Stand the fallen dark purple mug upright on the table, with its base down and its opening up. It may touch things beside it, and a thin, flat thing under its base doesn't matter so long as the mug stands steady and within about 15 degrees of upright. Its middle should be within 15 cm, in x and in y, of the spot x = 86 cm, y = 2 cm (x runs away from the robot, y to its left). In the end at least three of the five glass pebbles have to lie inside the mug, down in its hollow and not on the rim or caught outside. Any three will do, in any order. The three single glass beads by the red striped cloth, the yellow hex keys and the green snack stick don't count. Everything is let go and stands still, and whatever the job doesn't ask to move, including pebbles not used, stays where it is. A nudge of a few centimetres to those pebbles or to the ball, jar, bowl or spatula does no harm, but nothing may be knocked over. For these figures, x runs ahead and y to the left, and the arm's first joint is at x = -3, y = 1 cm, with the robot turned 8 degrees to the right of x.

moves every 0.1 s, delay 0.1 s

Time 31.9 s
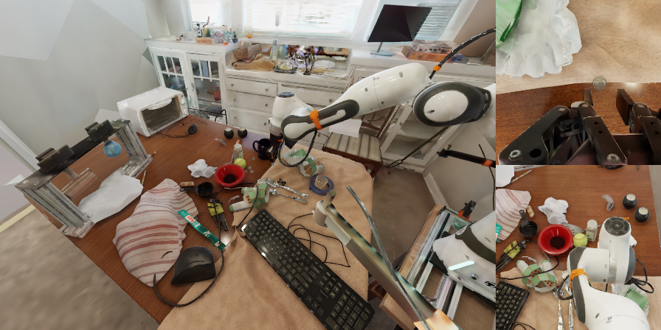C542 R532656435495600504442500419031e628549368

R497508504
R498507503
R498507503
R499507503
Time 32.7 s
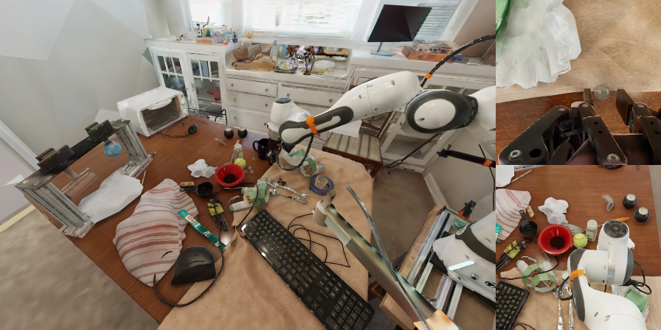C542 R532662435497600503442500419031e627554369

R498498504
R498498504
R498498504
R499498503
R499499502
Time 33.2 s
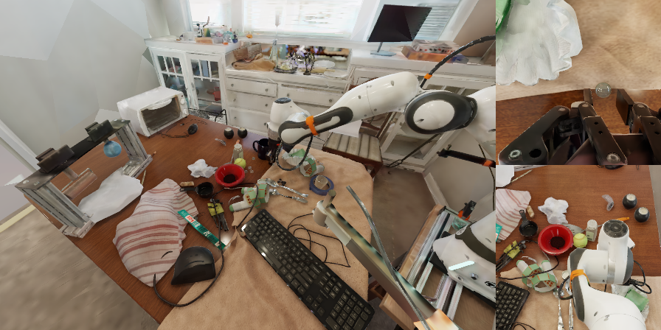C542 R532662435496600504442501419031e626554369

hold
hold
hold
hold
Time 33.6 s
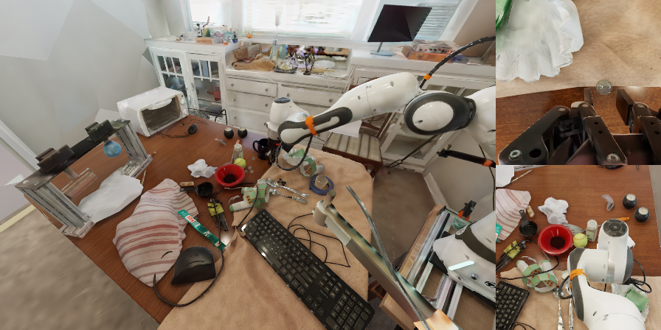C542 R531662436497600504442502419031e626555369

hold
hold
R501503498499500500500
R502505498
R502508497498500500500
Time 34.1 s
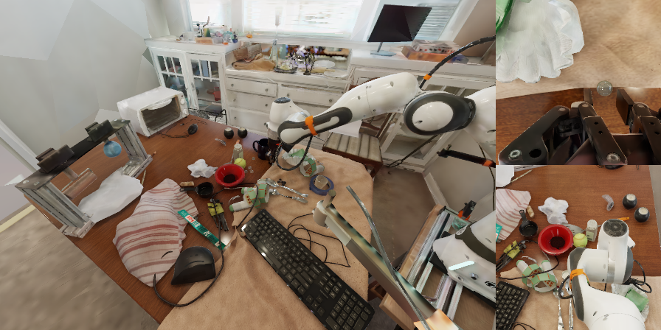C542 R532662436497600504442502419031e626555369

R502509497
R502510497497500500500
R501507498
R500504499
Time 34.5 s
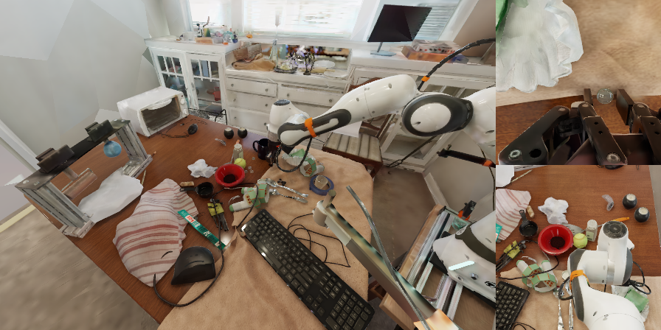C542 R533665435498600503441501419031e626556369

R499502499
R499502498
R499502498
R500502498
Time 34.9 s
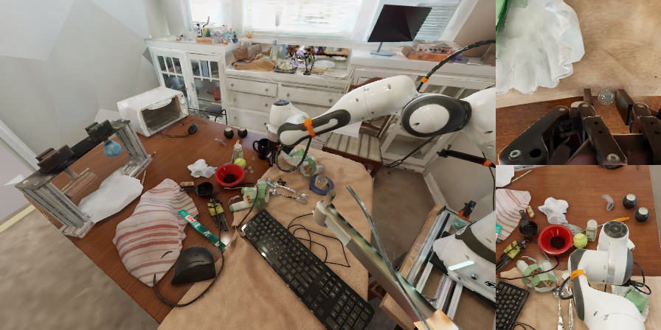C542 R532665435498600502441501419031e625557369

R500502498
R500501498
R500501498
R500501498
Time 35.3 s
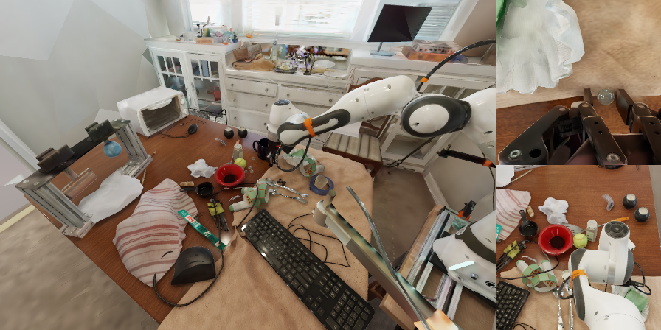C542 R532665435498600502441500419031e626557369

R500501498
R500501498
R500501498
R500501498
